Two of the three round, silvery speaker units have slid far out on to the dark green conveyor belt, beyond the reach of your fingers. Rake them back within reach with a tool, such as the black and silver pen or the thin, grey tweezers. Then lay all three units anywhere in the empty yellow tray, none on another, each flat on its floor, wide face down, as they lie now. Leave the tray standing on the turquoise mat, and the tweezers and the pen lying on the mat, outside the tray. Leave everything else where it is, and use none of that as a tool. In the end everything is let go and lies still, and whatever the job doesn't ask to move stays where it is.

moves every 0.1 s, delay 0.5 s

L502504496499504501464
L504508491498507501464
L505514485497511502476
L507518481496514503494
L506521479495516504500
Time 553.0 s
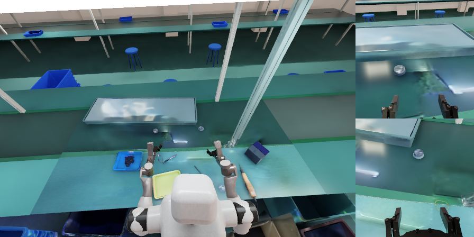C549 R564766399487556582598496518070e584762273 L448769417512526596599500488071e441764273

L507521479495516503500
L506522479495516503500
L506522478495517504500
L507523478495517504500
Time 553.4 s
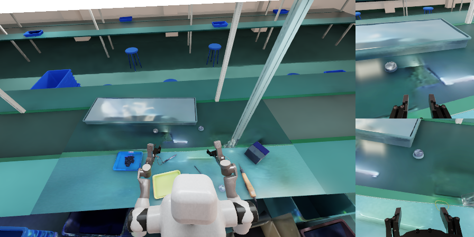C549 R564766399487556582598496518070e584762273 L451772414522529593597500477036e437763271

L508522478495516503500
L508522479495516503500
L506518482496515503500
L503512489497510502500
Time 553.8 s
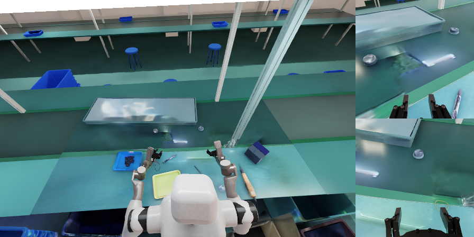C549 R564766399487556582598496518070e584762273 L455779405542535583589502454035e426760267

L503510491498508502500
L504509491498508502500
L503509492498507502500
L502506494499505501500
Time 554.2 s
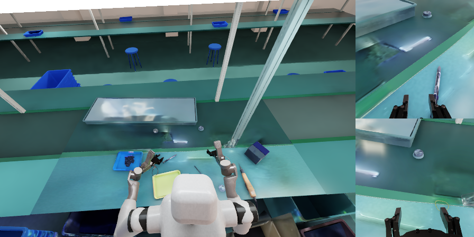C549 R564766399487556582598496518070e584762273 L459789394561544566573502432035e416755268

L502505495499504501500
L502505495499504501500
L502504496499504501500
L501505496499504501500
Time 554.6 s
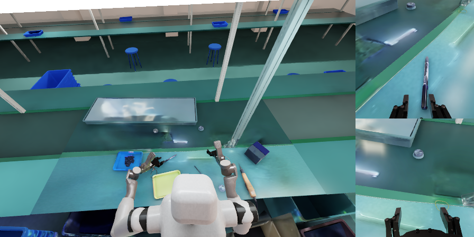C549 R564766399487556582598496518070e584762273 L461794390568547557564501423035e412753270

L501504496499504501500
L500503498
hold
hold
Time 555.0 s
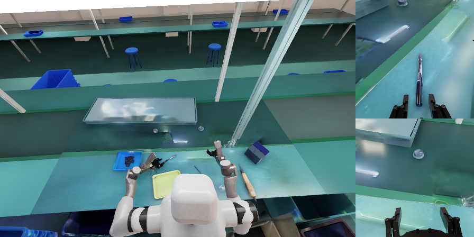C549 R564766399487556582598496518070e584762273 L462796388570549551559500419035e411752271

hold
L500502502500501500500
L501504504500502500500
L501503504
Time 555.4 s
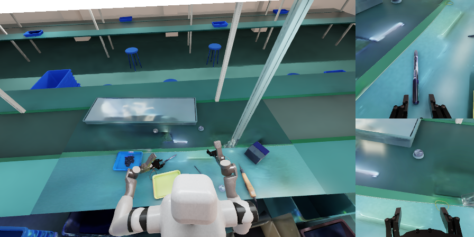C549 R564766399487556582598496518070e584762273 L462797386572550548556499417035e410752273

L502503504
L503505504501501500500
L503505503
L502505502
L501506502
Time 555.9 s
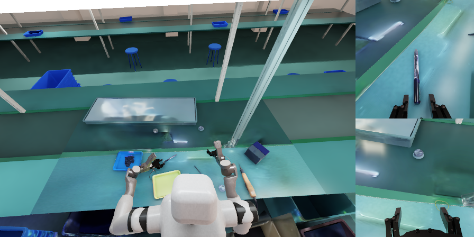C549 R564766399487556582598496518070e584762273 L462798387573550547555500416035e410752274

L501505501500501500500
L501505500
L501506501
L502506500
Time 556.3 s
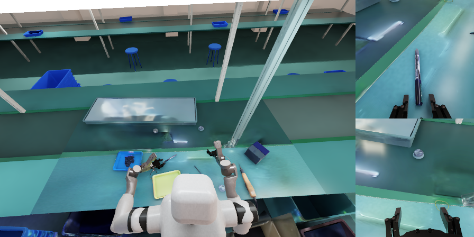C549 R564766399487556582598496518070e584762273 L463800388573550547554500416035e411752276

L501507500
L500500500
L500500500500500500500
hold
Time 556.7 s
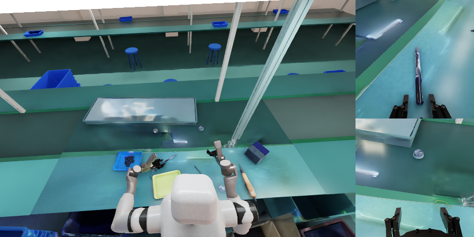C549 R564766399487556582598496518070e584762273 L463802388573550546553501415035e412752277

hold
hold
hold
L500500500500500500485
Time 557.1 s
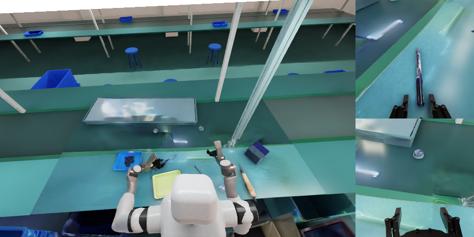C549 R564766399487556582598496518070e584762273 L463802389574550546553501415035e412753277

L500500500500500500485
L500500500500500500471
L500500500500500500478
L500500500500500500490
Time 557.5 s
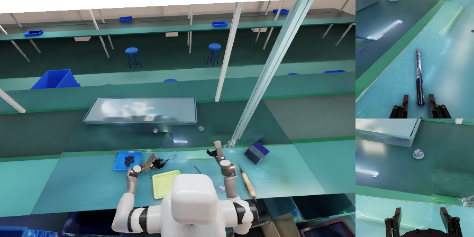C549 R564766399487556582598496518070e584762273 L463802389574549546553501415035e412753277

L500500500500500500490
L500500500500500500490
L500487500
L500475500
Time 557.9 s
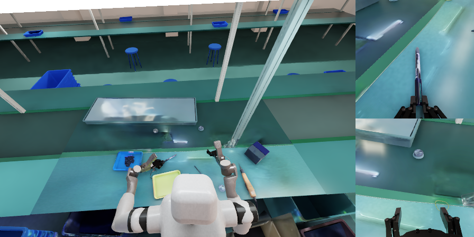C549 R564766399487556582598496518070e584762273 L463802389574549546553501415011e412753277

L494467508502499502490
L488466515502497504490
L482477524503495505490
L478489530505494506490
L476497531504493507490
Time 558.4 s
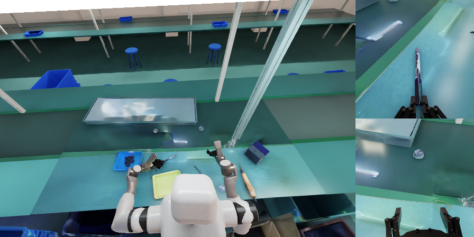C549 R564766399487556582598496518070e584762273 L463800389574550546553501415011e412752277

L488497519502496504490
L488498519502497504490
L482500525503495506490
L478498531503493506490
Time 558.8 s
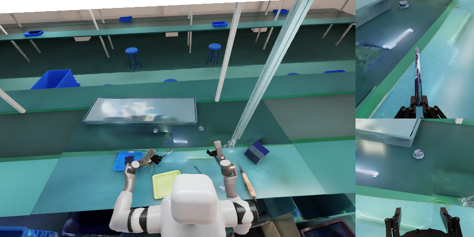C549 R564766399487556582598496518070e584762273 L458790396568552551557506418011e409750279

L487498521502496504490
L487498521502496504490
L482499526503495506490
L478498531504494506490
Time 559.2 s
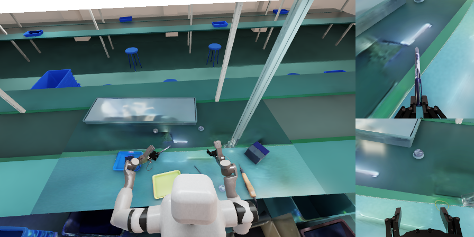C549 R564766399487556582598496518070e584762273 L451790405560555558562514423011e410750284

L487498521503496504490
L487498520502496504490
L482499526502495506490
L478498531503494506490
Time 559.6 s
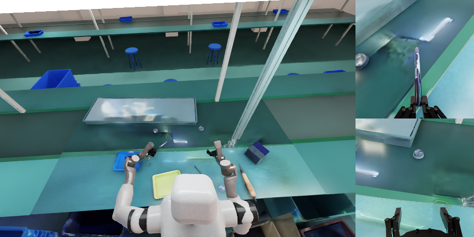C549 R564766399487556582598496518070e584762273 L445791413552557563566520427011e411749289

L487497521503496504490
L487498520502496504490
L482499526503495506490
L479498531504494506490
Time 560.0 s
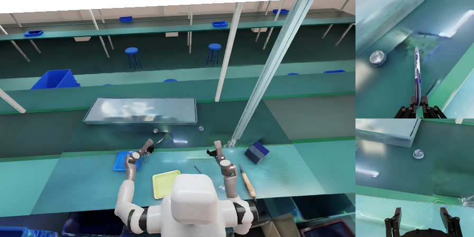C549 R564766399487556582598496518070e584762273 L437791425542558570569529434011e413748295

L487498521502496504490
L488498519502496504490
L485498522502495505490
L486498521502496504490
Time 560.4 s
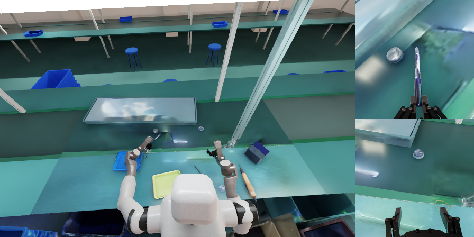C549 R564766399487556582598496518070e584762273 L430791434532558575571537440011e415747302

L489497518502497503490
L490498514502497503490
L493497512501498502490
L495498510501498502490
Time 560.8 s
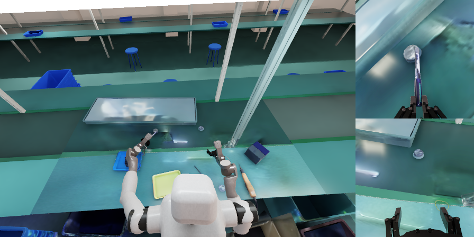C549 R564766399487556582598496518070e584762273 L424792444522558579572544447011e418744310

L495497509
L496498507501499501490
L495497507
L496498507501499502490
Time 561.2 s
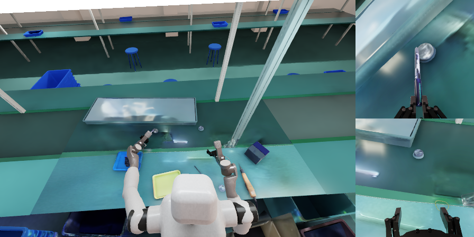C549 R564766399487556582598496518070e584762273 L419792450516557581573549452011e421741316

L496498507
L499498504
L499497503
L500497502
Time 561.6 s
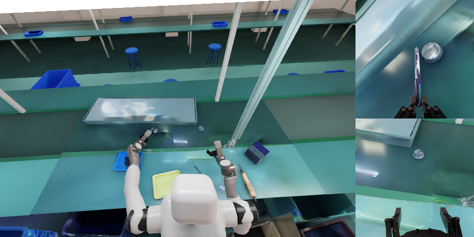C549 R564766399487556582598496518070e584762273 L417792453513556582573550454011e423739319

L500497502
L500498501
L500498501
L500498501
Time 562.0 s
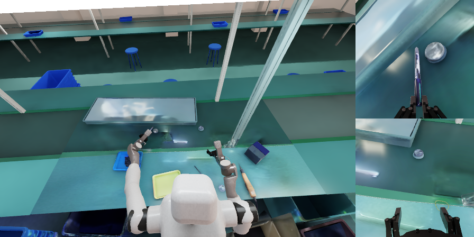C549 R564766399487556582598496518070e584762273 L416792454512556582573552455011e424737321

L500498501
hold
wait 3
L500510500
L499520500
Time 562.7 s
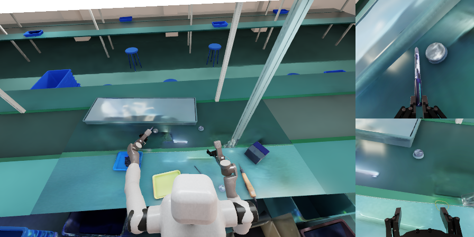C549 R564766399487556582598496518070e584762273 L416791455512556582573552455011e424737321

L505522500
L510515501499501500490
L520506498500507500490
L524503494500511500490
L526503489499515500490
L527504485499518500490
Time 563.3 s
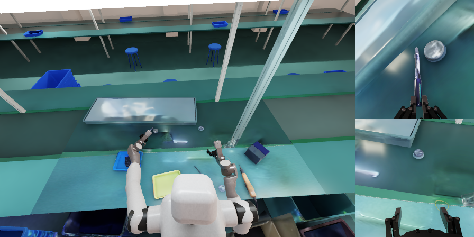C549 R564766399487556582598496518070e584762273 L416795455512555583572552455011e425736323

L526503483500518500490
L525504481499518501490
L524504478499518501490
L523503477499518500490
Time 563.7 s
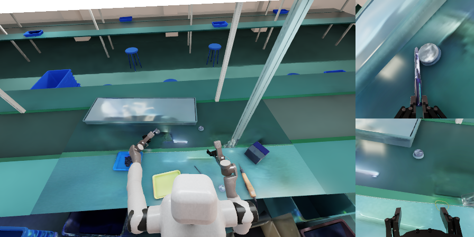C549 R564766399487556582598496518070e584762273 L425797454522555581566552447011e427736324

L519503478499516500490
L514502481500513500490
L506501490500507500490
L500495496499503500490
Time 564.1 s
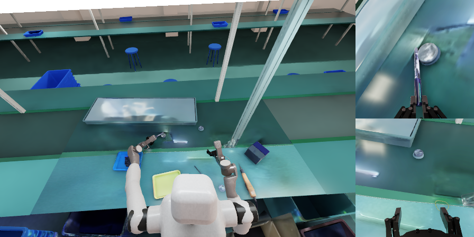C549 R564766399487556582598496518070e584762273 L437797447543555572549552431011e424736323

L500487499
L498478503
L496476504
L496485503
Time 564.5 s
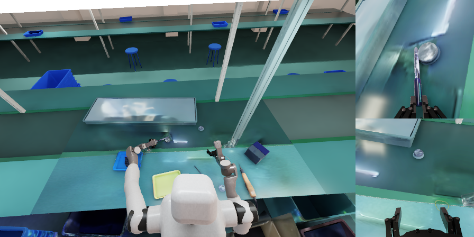C549 R564766399487556582598496518070e584762273 L444798438557555561533552422011e423735323

L497494502
hold
hold
hold
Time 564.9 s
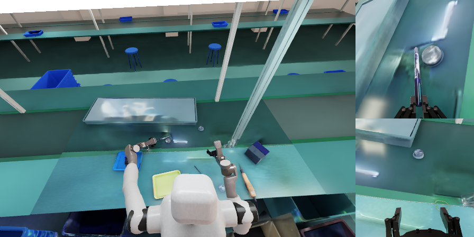C549 R564766399487556582598496518070e584762273 L445793438559555559532552420011e421735322

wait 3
L504501490498500498490
L508502480496499496490
L512506470494499494490
L515506465493499492490
L513505467494498493490
L513506467494498494490
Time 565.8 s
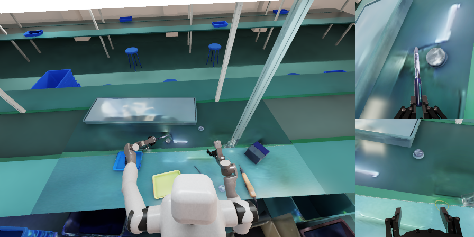C549 R564766399487556582598496518070e584762273 L444789439559555559532551420011e420735320

L515506465493499493490
L515506465493499493490
L514505466493498493490
L514505465492498492490
